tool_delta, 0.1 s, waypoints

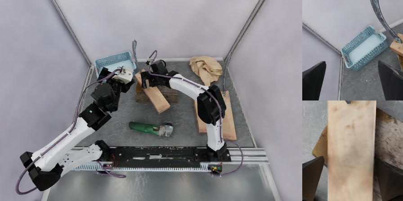R -40 727 536, -51 68 53, 84 27 46, 86. L -184 489 421, 3 0 100, 82 57 -2, 86. Camera 855, -3 87 49, 100 3 0

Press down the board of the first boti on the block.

R495498509484498485500 L500499500501500500500
